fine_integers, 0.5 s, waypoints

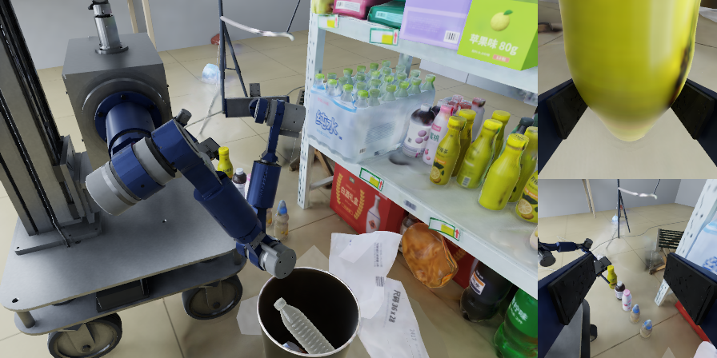R 334 45 595, 27 90 -34, 96 -29 1, 65. L 337 457 111, 50 -70 -51, -81 -58 0, 68. Camera 6 -865 998, 31 76 -56, 93 -38 0
33357,4545,59510,-17050,-12767,-12074,6534,33662,45708,11058,21269,-10940,12137,6809

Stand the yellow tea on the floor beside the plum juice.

33357,4545,59511,-17049,-12769,-12075,6591,33915,44861,9033,21285,-10868,12081,2722
